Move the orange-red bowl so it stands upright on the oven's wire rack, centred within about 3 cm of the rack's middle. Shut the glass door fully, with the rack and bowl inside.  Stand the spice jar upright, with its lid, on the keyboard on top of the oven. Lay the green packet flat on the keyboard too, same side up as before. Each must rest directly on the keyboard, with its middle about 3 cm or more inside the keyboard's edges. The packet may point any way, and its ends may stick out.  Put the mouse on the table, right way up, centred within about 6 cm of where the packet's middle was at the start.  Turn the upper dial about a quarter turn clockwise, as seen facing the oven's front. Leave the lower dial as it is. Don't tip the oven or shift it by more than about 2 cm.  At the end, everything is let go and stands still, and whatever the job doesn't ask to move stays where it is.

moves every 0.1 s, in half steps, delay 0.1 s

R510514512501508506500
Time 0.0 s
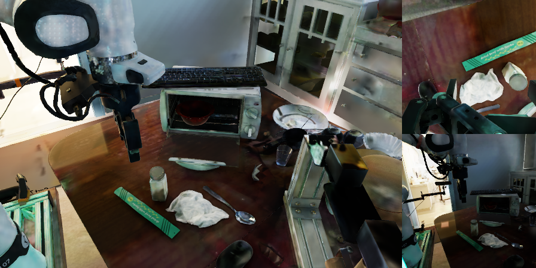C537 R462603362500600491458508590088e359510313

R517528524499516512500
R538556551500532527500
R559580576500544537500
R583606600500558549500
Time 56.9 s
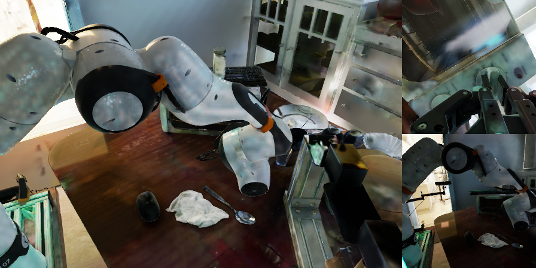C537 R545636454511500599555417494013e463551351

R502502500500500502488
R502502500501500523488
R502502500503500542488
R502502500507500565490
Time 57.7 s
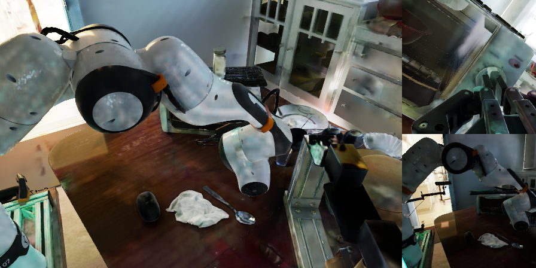C537 R545636454511500599586450490012e463551351

R500502500510500598490
R500502500509500600490
R498502500509498600490
R498502500509498600490
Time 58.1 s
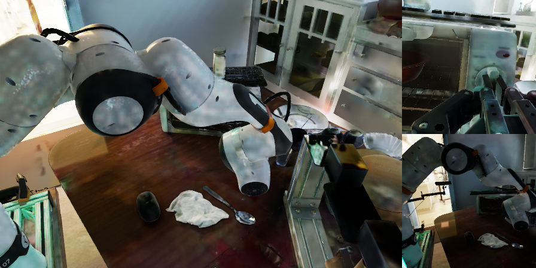C537 R545636454512499599599500488012e463551350

R498502500510498598490
R498502500507498583490
R496502499506498569490
R496502501503498544490
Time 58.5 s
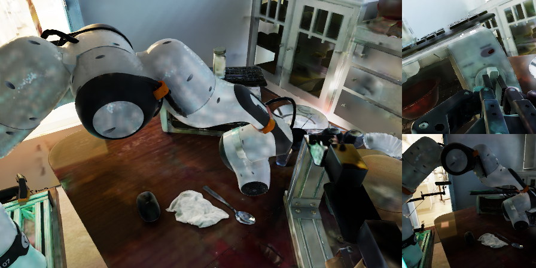C537 R546636454512499599588546490012e464551348

R496502501501498525490
R496502501500498510524
R496502501499498506524
R496502501500498502523
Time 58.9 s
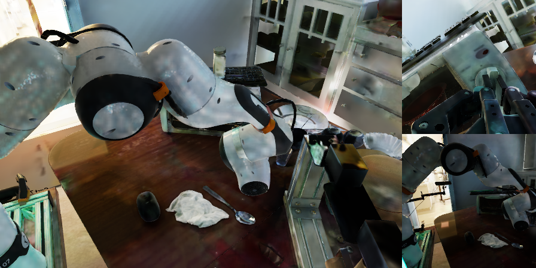C537 R546636454512500599581557490016e464551348

R494498499500498502514
R494498480500498500521
R494498462500498500516
R490498441500498500539
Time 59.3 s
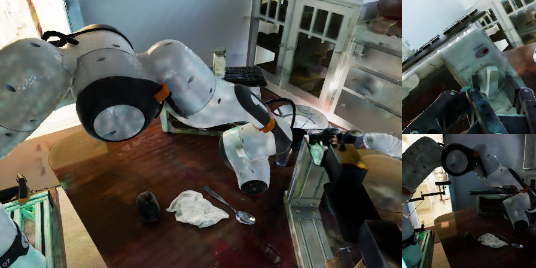C537 R546636454512500599581558490042e464551347

R483496427502498500529
R476492431502496500537
R470486438502496500531
R468482460502496498522
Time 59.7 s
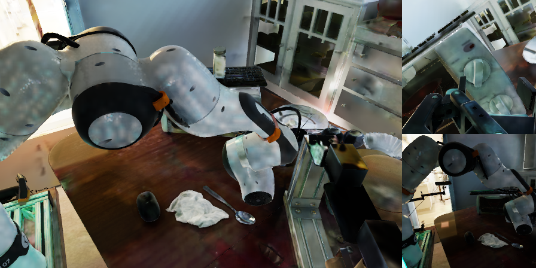C537 R548639445513501599580559489071e465551343

R468478477502496498512
R468478489
R469480491
R471480492
